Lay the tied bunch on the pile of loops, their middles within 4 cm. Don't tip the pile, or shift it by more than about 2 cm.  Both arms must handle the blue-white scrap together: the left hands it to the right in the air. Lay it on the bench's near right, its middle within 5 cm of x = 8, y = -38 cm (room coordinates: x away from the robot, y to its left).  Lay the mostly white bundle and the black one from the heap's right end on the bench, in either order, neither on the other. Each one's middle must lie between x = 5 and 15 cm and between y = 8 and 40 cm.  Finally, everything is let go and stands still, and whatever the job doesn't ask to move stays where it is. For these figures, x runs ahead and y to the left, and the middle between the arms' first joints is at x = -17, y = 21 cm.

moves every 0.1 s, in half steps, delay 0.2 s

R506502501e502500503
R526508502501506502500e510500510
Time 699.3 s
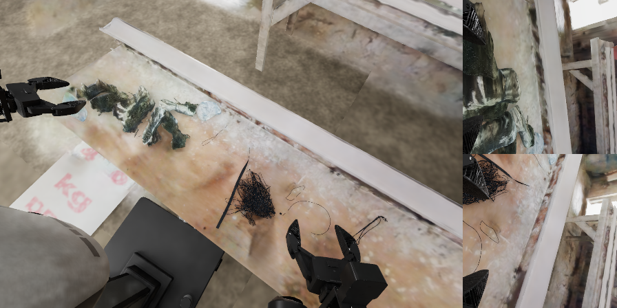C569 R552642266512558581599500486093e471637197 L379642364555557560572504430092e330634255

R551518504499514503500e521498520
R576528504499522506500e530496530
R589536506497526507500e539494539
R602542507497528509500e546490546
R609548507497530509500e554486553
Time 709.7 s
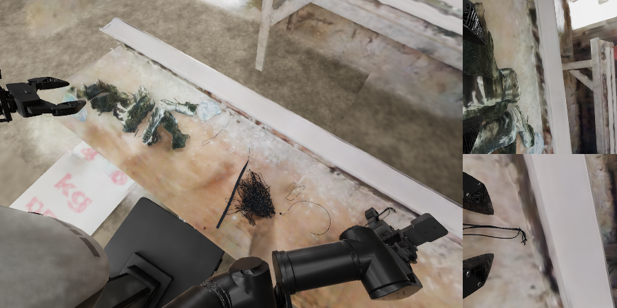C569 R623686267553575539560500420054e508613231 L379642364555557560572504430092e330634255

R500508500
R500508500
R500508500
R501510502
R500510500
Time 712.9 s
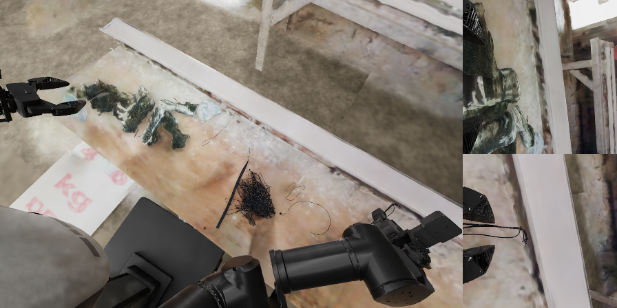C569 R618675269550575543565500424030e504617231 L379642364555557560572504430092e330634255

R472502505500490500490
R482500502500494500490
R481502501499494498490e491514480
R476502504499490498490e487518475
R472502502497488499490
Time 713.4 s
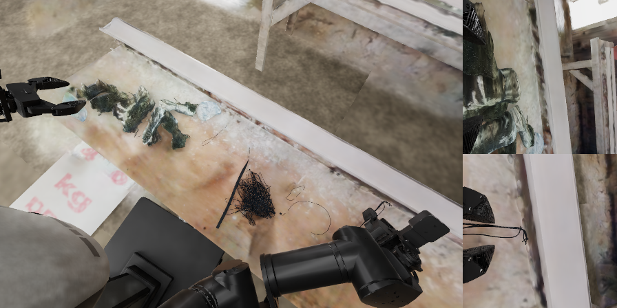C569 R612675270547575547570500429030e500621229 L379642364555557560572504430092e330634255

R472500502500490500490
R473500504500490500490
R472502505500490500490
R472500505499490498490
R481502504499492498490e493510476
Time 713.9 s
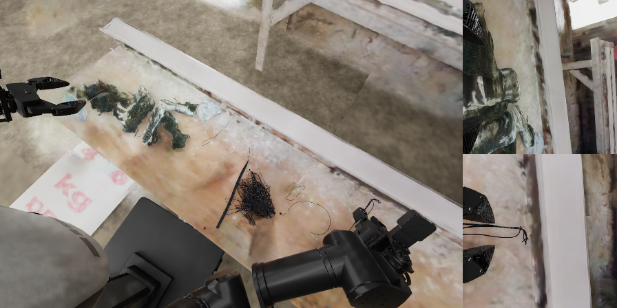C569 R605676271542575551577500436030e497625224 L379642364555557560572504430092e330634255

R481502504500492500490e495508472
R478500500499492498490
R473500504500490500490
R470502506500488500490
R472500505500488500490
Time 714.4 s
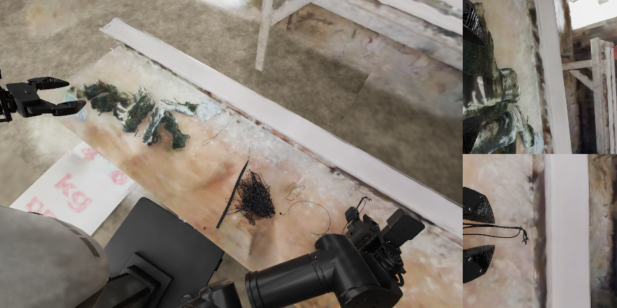C569 R599676272539575554581500442030e494628219 L379642364555557560572504430092e330634255

R470502506500490500490
R471500508500490500490
R480500506500492500490e498504472
R482500505500492500490e498504470
R477500499499490498490
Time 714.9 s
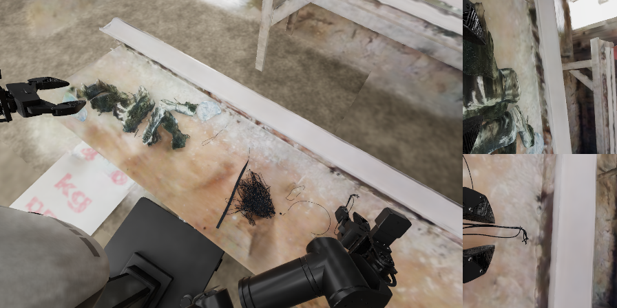C569 R591676274532575558587501450030e491630215 L379642364555557560572504430092e330634255

R471502503499490498490
R472502505500490500490
R470502509500488500490
R472500505500488500490
R470500506500490500490e494502470
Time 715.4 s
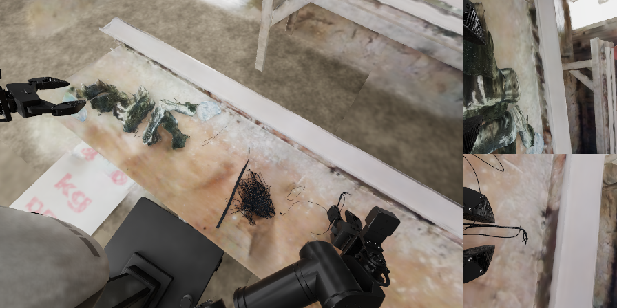C569 R585676275528575559590500457030e489631210 L379642364555557560572504430092e330634255

R481500504500494500490e499500474
R482500502499492498490
R476500504502490499490
R472500505500490500490
R471502503500490500490
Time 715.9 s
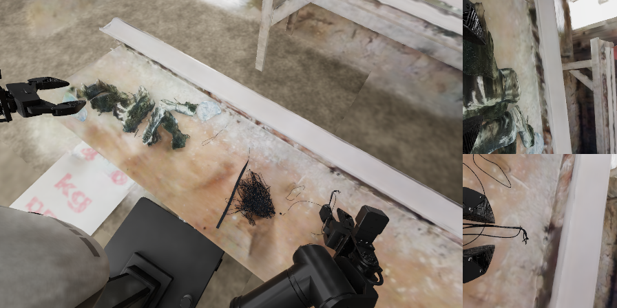C569 R579677276523575562594500465030e488632205 L379642364555557560572504430092e330634255

R471500508500488500490
R470502506500488500490e496500473
R470500506500490500490e498498472
R483502500499494498490
R482502502499492498490
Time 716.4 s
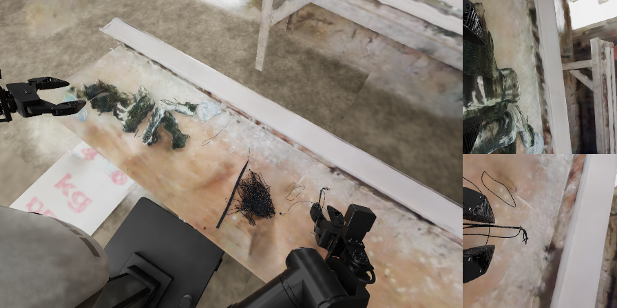C569 R571677278517575564597500475030e485633201 L379642364555557560572504430092e330634255

R477500506500490500490
R471498508500490500490
R472498505500490500490
R470500506502488499490
R470502506500488500490
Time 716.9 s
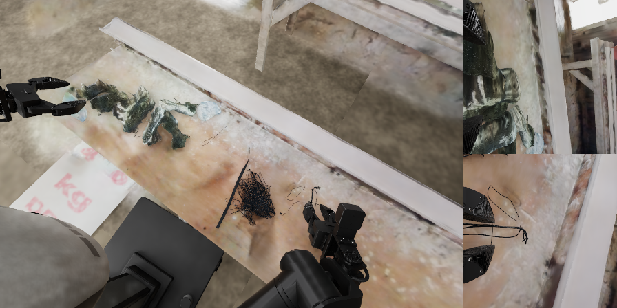C569 R565677279513575565598500481030e484633198 L379642364555557560572504430092e330634255

R467502505500488500490e500496478
R482500505500492500490e504496481
R484500501500494500490
R476500504500492500490
R470500506500488500490
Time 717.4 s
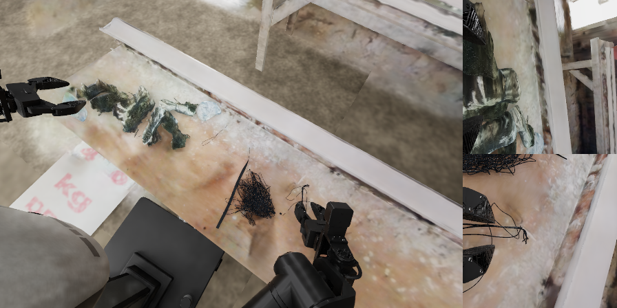C569 R558677280507575566600500490030e483632194 L379642364555557560572504430092e330634255

R468502507500488500490
R472500505500490500490
R470500506500490500490
R470500506502488499490
R479500505502492499490
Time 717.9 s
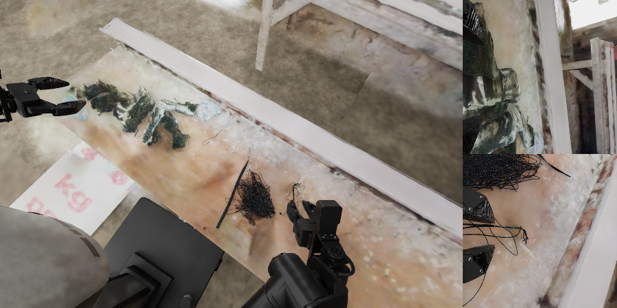C569 R552678281501575566600500499030e482632192 L379642364555557560572504430092e330634255

R481502504500494500490
R475500505500490500490e504494485
R470500506500488500490e505494482
R472500505499488498490
R470500506500488500490
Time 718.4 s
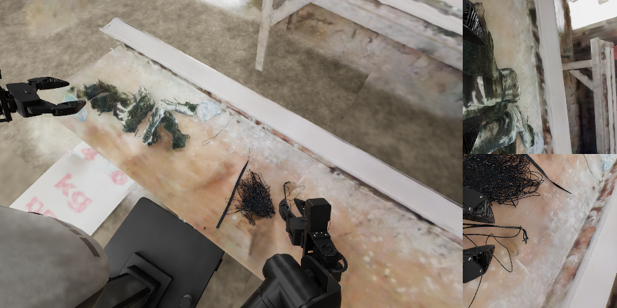C569 R545678282495575566600500508030e481632189 L379642364555557560572504430092e330634255

R470500506500490500490
R472500505500490500490
R479500505500492500490
R481500504500492500490
R475498505500490500490
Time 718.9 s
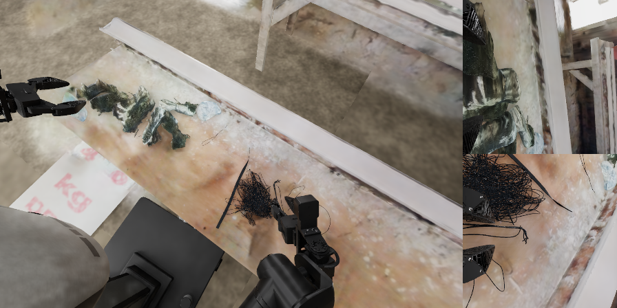C569 R538678284490575565599500516030e481631187 L379642364555557560572504430092e330634255

R470500506500490500490
R470500506500488500490
R470500506500488500490
R472500505500490500490
R473500504500490500490
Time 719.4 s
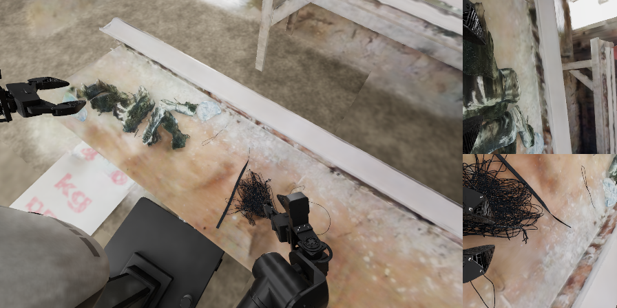C569 R531679285484575564597500524030e480631186 L379642364555557560572504430092e330634255

R481500504502492499490
R483498504502492499490
R481500504500492500490
R481500504500494500490
R483500504500494500490
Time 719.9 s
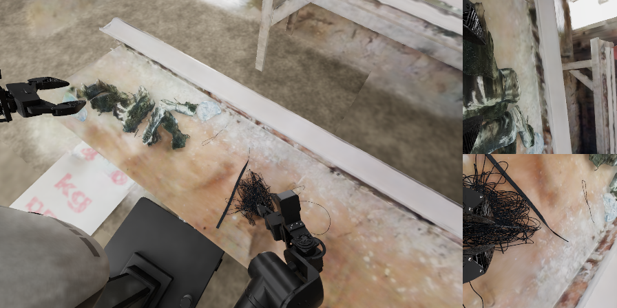C569 R525679286479575562595500532030e480631184 L379642364555557560572504430092e330634255

R485500503500494500490
R485498503500494500490
R488498504
R489500502500496500490
R491500501500496500490
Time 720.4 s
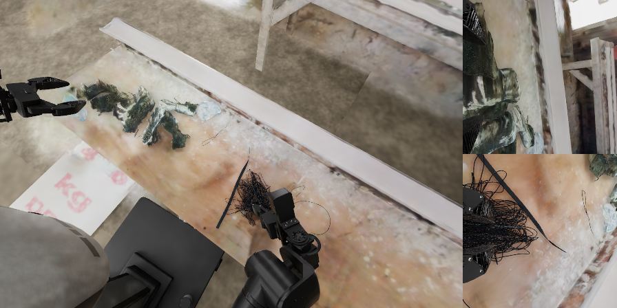C569 R522679286476575562593500536030e480631184 L379642364555557560572504430092e330634255

R491500501500496500490
R491500501500496500490
R489498502500494500490
R489498502
R492498503502496499490
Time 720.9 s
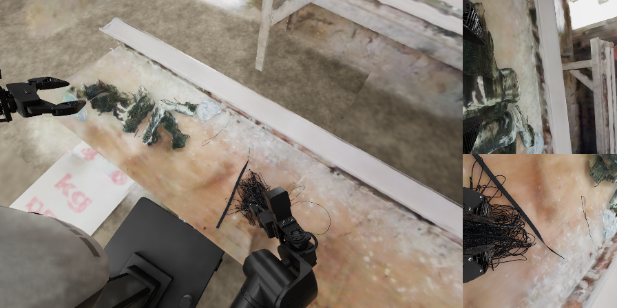C569 R519679287474575560592500540030e480631184 L379642364555557560572504430092e330634255

R492500503
R489500502500496500490
R489500502
R492498503
R497498502
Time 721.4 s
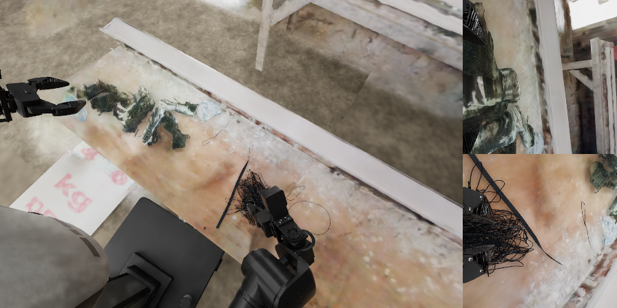C569 R517679287472575560591500542030e480631184 L379642364555557560572504430092e330634255

hold
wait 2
R503512501
R503524501
R503532501
R503522501
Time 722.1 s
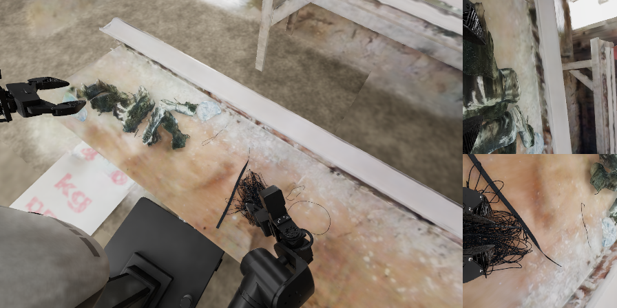C569 R516681288473575560591499542029e480631184 L379642364555557560572504430092e330634255

R501510502501498502527
R501502502500498500527
R503500501500500500524
R503498501500500500510
hold
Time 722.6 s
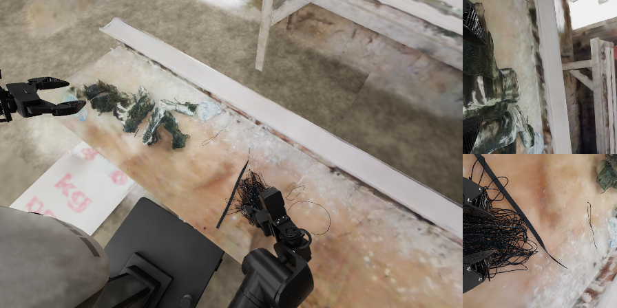C569 R516684288472575560590500543049e480631184 L379642364555557560572504430092e330634255

hold
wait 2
R496458505502498499500
R494418509503498498500
R494424519514488485500
R492456520521480478500
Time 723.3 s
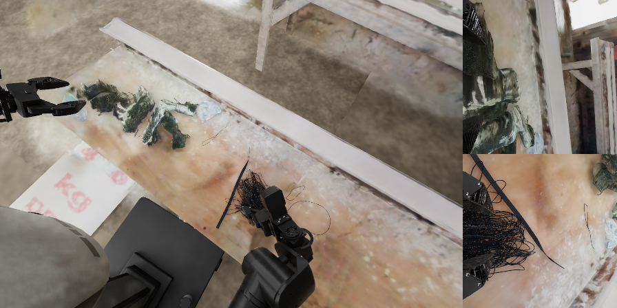C569 R516676288471575560590500544055e480631183 L379642364555557560572504430092e330634255

R485476517521478481500
R485476520521478481500
R486478522520478479500
R485478520520478479500
R481478522521478481500
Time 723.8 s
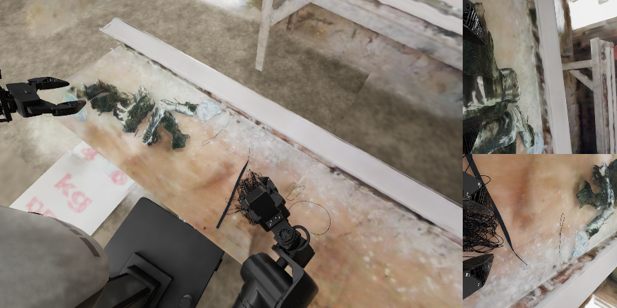C569 R513667295472567569577472558055e480629181 L379642364555557560572504430092e330634255

R481480522521478481500
R483480524521478481500
R483478524522478480500
R484476526522478480500
R485478525520478479500
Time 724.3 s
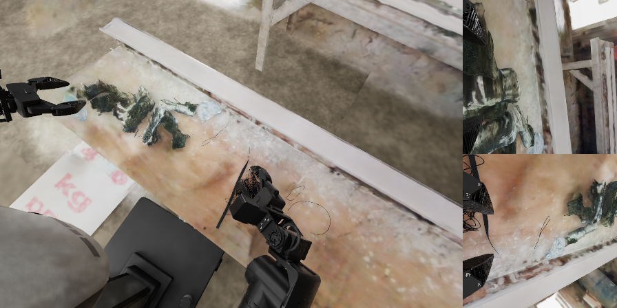C569 R508660301470559575558449563055e483628180 L379642364555557560572504430092e330634255

R485478525520478479500
R485476525522478480500
R487478526522478480500
R487478526520478479500
R485476527520478479500
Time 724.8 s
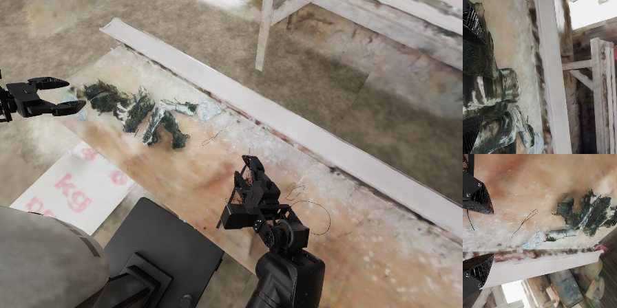C569 R504653307464549579533427560055e488627184 L379642364555557560572504430092e330634255

R485474527521478478500
R485476527522478480500
R485476527522478480500
R485476527521478478500
R486474529521478478500
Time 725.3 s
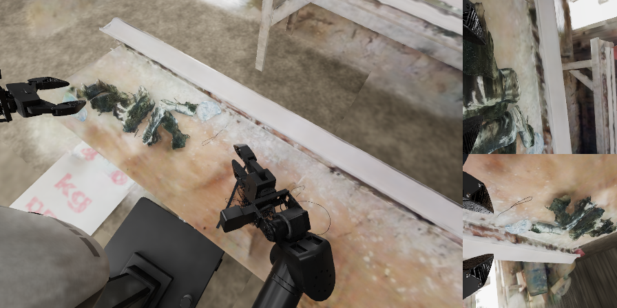C569 R500647313456540580506412547055e495626192 L379642364555557560572504430092e330634255

R488472528522478480500
R488472528522478480500
R492482520512488489500
R497492509
hold
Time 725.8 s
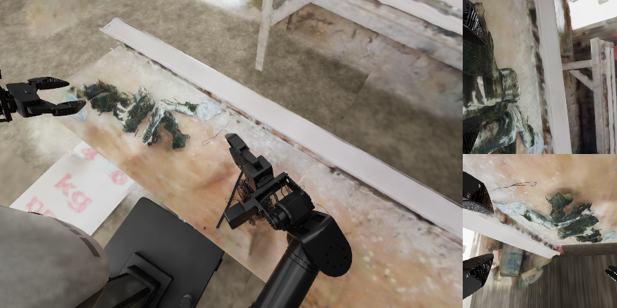C569 R496640320447534578480406528055e501624202 L379642364555557560572504430092e329634255

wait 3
L521508495500514507500
L540516492500530514500
L550522488500536517500
L550524488500536517500
L551524489500536517493
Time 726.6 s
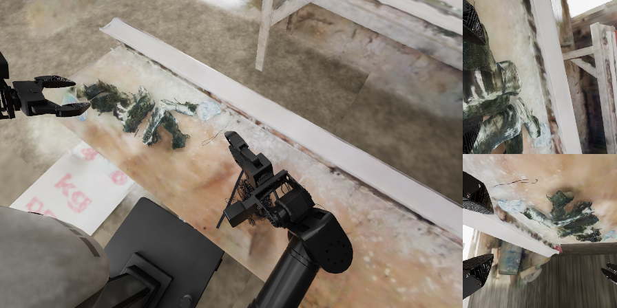C569 R496640320447534578481406528055e501624204 L384644363559561553562509422092e325632259

L549522490500536517493
L551520489500536517492
L551520489501536519495
L551522489501536519495
L550522488500536517500
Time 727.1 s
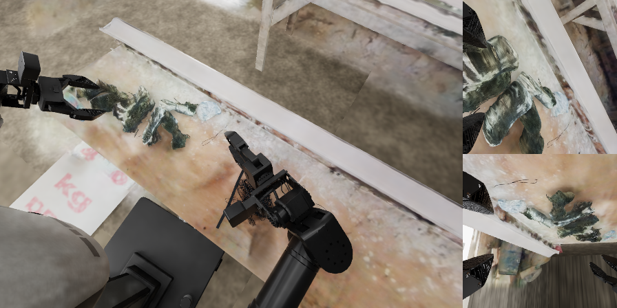C569 R496640320447534578481406528055e501624204 L397649360563570534532516407085e315626275

L548520489500536517500
L548520492501536516500
L548520492501536516500
L548522489500536517500
L549522490501536519500
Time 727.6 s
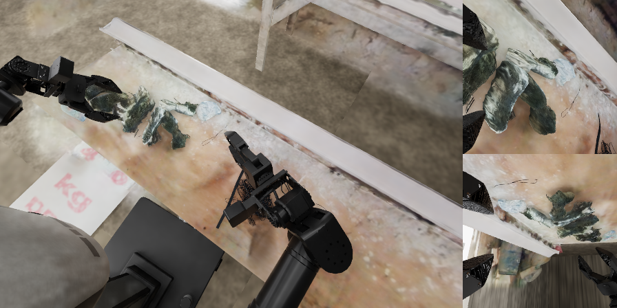C569 R496640320447534578481406528055e501624204 L411655356559580512495519402082e314618296

L548520492501536519500
L548520492501536519500
L547520494502534518500
L549520493501534516500
L549520490500536517500
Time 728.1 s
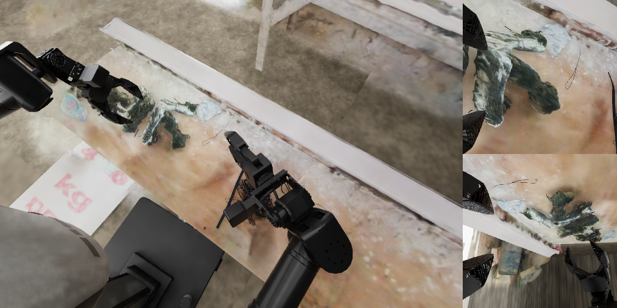C569 R496640320447534578481406528055e501624204 L422659354548588497465516408082e322612312

L549520493500536517500
L550520492501534516500
L546518493501530516500
L539516493500526514500
L532512497500522510500
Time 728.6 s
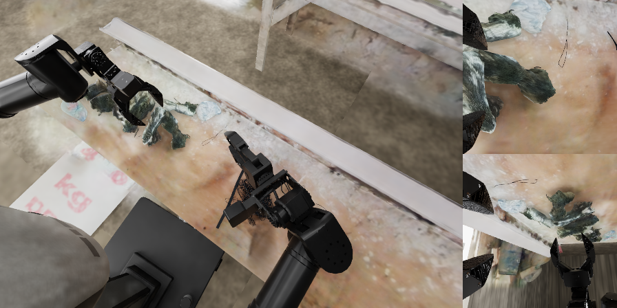C569 R496640320447534578481406528055e501624204 L433664351531594485436509424082e338610322

L519506499501512504500e522480519
L514504500501510504500e517478517
L510506500502512506500
L513506498502510506500
L511506498501508504500
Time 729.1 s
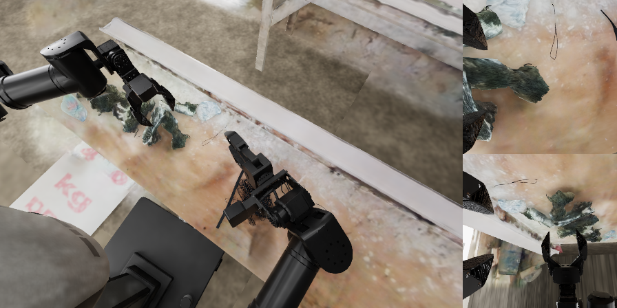C569 R496640320447534578481406528055e501624204 L440667350522596481425504435082e347606327

L513504498501508504500
L512504499499508506500e519480514
L512504499499508503500e517478515
L507504503502506503500
L503504501
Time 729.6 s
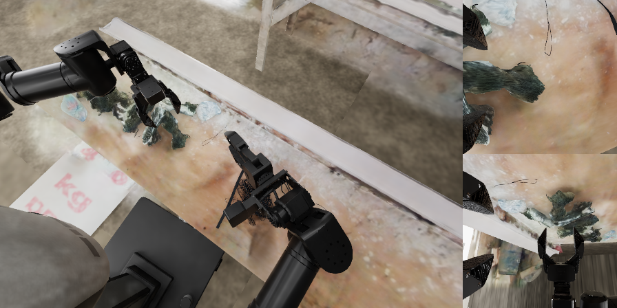C569 R496640320447534578481406528055e501624204 L443668349517596479420501441082e353604329

hold
hold
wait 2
L504526488500502500500
L509554474500504500500
L505550472
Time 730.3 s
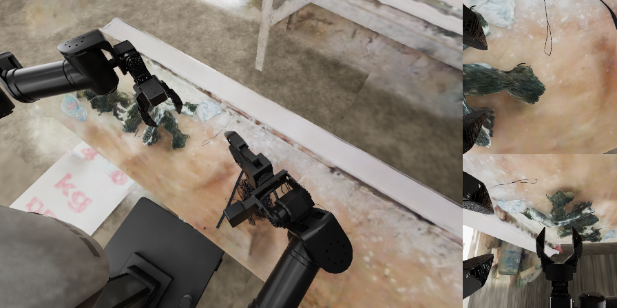C569 R496640320447534578481406528055e501624204 L444670349516597480418501442082e355604329

L504552478
L508560487
L503558486
L499540491
L501518497500500500460
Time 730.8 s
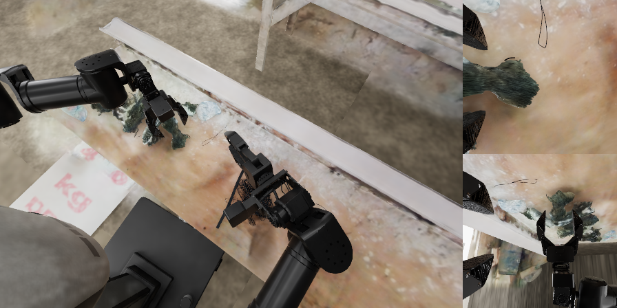C569 R496640320447534578481406528055e501624204 L445684344515597479417500444082e356608327

L499508498498500501460
L500502500500500500460
L499502498500500500460
L499504498500500500463
L499502498500500500463
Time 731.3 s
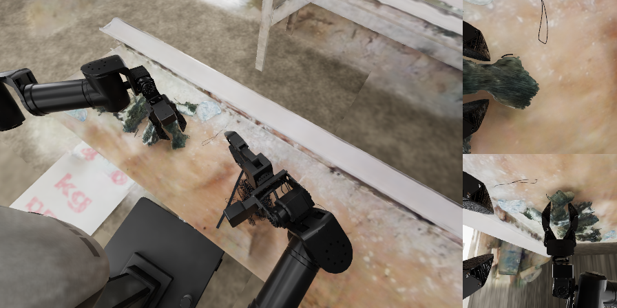C569 R496640320447534578481406528055e501624204 L446685344514597479417500444053e357609326

L499502498500500500463
L499478498
L499452498
L504434502
L506430505
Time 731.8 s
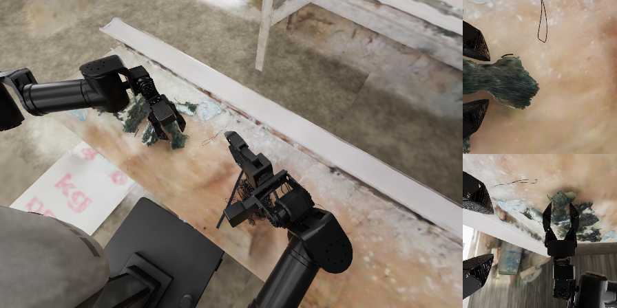C569 R496640320447534578481406528055e501624204 L445684344514597479417499444053e357608326

L503456505
L503480505
L501494502
L501496502
L501496502
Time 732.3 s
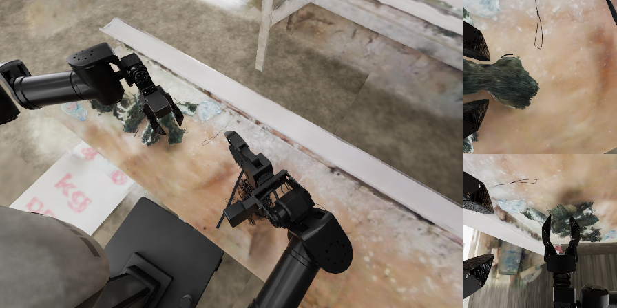C569 R496640320447534578481406528055e501624204 L445674344514597479417500444053e356606328

L501496502
L501496502
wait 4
L506500469
L512500440
L516502421
L513504420
